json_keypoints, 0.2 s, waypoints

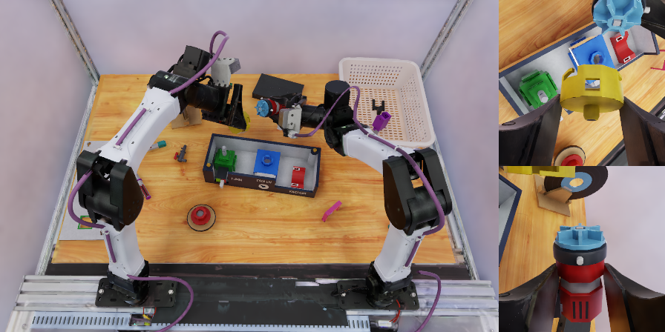R 450 -40 209, 29 94 -17, 61 -5 79, 44. L 394 60 224, 31 -65 -70, -53 -72 44, 58. Camera -171 17 974, 50 1 -87, 1 -100 0
{"right": {"points": [415.0, -152.5, 229.7, 430.4, -38.2, 183.8, 469.6, -41.1, 234.1]}, "left": {"points": [357.1, 137.6, 307.5, 373.4, 31.5, 241.2, 414.8, 88.0, 206.9]}}

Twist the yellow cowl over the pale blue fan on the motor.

{"right": {"points": [416.9, -145.3, 224.3, 441.2, -31.4, 193.8, 453.7, -31.6, 209.4]}, "left": {"points": [365.0, 127.5, 316.3, 396.9, 31.9, 248.4, 418.9, 58.1, 232.4]}}
